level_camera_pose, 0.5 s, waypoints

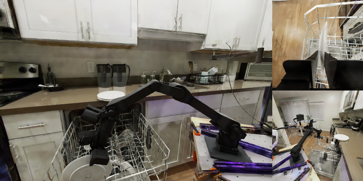R -180 385 366, -38 89 -25, -38 10 92, 8. Camera 247, 0 23 97, 100 0 0
R455596341462589475462510592008

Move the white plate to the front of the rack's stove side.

R455602342462589475461509592000
